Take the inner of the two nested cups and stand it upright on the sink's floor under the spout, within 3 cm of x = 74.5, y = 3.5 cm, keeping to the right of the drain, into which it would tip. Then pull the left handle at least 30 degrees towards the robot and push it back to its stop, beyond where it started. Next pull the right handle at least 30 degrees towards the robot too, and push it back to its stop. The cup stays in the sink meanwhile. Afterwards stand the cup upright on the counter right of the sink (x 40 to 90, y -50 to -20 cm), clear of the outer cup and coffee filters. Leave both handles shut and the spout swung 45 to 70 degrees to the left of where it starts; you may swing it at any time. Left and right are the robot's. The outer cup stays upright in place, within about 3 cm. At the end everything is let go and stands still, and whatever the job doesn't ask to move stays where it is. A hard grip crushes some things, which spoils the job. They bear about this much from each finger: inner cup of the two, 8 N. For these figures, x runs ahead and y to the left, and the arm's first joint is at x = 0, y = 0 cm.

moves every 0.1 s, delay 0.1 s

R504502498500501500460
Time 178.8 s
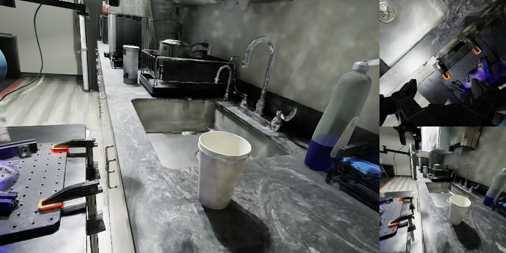C523 R455492372500600501470501405085

R507504496500502500460
R517511489500505500460
R524516484501507500460
R537524476501510500472
R543528473501512500480
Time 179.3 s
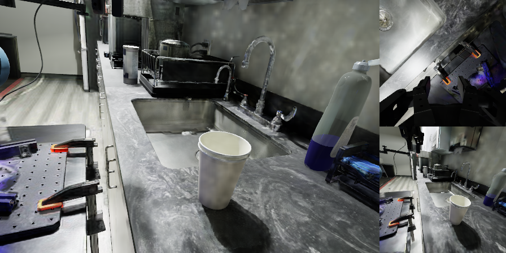C523 R463496367501600502463502407034

R549533469501514500490
R550534468501515500500
R551535467501515500500
R551534467501515500500
R550533468502515500500
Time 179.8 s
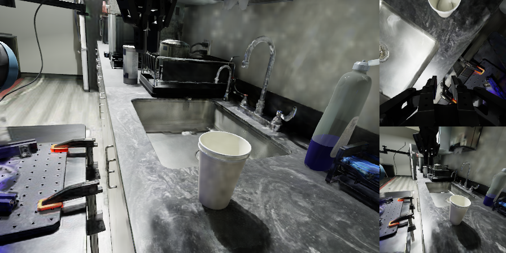C523 R486510353503600502443503418024

R549531469502514500500
R542527474501512500500
R535522478501510500500
R522515485500507500500
R515510490501505500500
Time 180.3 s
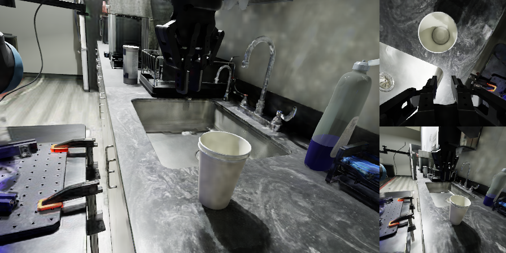C523 R504521341504600504430505429024

R506505496
R503503498
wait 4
R500503497500502500500
R501505494500504499500
R504511486502511498500
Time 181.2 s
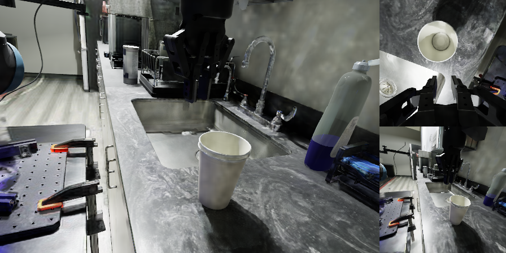C523 R506523339505600504427506432024

R506515480503516496500
R508519475504521496500
R508521474503521495500
R506523480503517497500
R503524486502511498500
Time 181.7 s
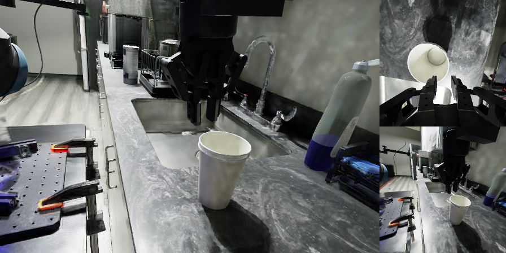C523 R510530329513599506412514455024

R501522494501505499500
R500520498
R499513501
R498506501
R498502501
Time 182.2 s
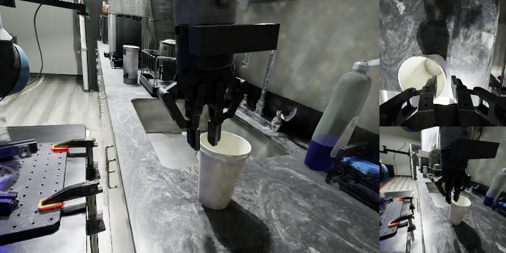C523 R511537327515599506410516460024

R498501501
R499501501
R499501501
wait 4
R500500501500500500480
R500500501500500500480
R500500500500500500481
hold
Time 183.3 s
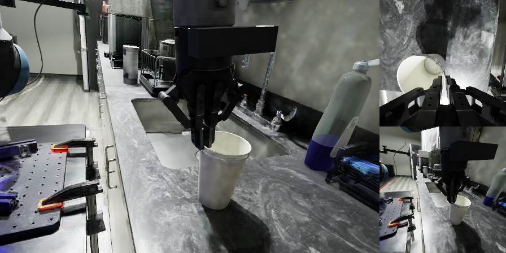C523 R510537328514599506410515460004

hold
hold
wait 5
R500495500
R500490500
R500477500
